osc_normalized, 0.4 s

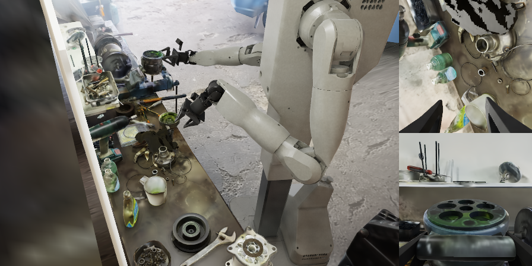R 563 -593 218, 89 35 28, 37 -93 -1, 78. L 473 39 232, 66 -5 -75, -74 10 -66, 44. Camera 474 1092 1059, -6 -76 -64, -100 7 0

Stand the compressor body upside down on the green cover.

[0.038, 0.021, 0.073, -0.053, 0.120, -0.004, -0.36, 0.000, 0.000, 0.000, 0.000, 0.000, 0.000, 0.00]
